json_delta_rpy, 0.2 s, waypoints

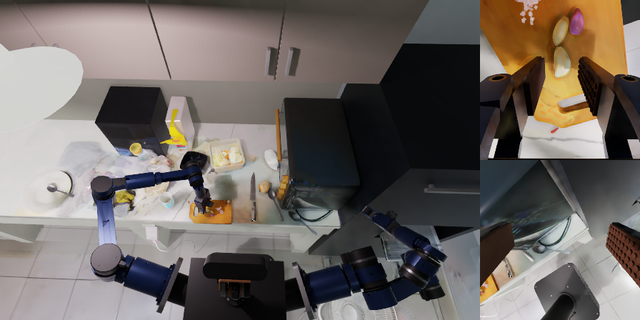R 236 -506 400, 56 -1 -83, -51 -79 -34, 75. L 371 191 48, 0 0 -100, -94 33 0, 31. Camera -99 -22 1343, 52 3 -86, 4 -100 -1

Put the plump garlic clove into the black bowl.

{"left": {"position": {"x": -0.9, "y": -0.1, "z": -11.7}, "rotation": {"roll": 0.1, "pitch": 0.1, "yaw": -0.1}, "grip": 0.42}}
